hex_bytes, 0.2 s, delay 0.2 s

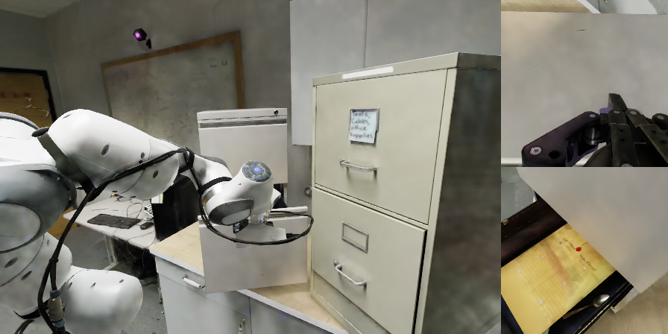R -14 428 768, -6 82 57, -100 -1 -9, 0. Camera 698, -1 23 97, 100 5 0

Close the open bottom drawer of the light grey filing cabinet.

806801803800800800FF8
